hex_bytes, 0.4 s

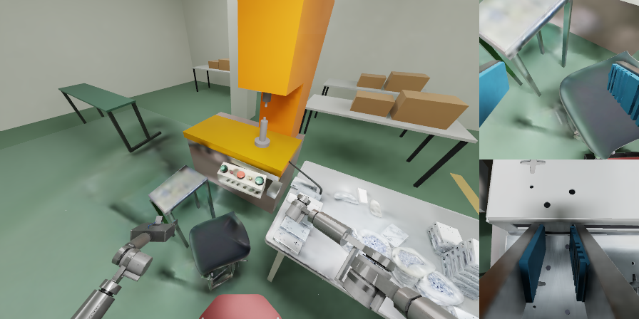R 347 753 492, 32 84 43, 80 0 -60, 19. L -368 737 398, 1 68 73, 100 1 -2, 74. Base. Head 0 39. Camera 857, 0 63 77, 100 0 0

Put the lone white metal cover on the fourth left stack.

7DF7E48148058057F8FFF800800800800800800000800800800800800
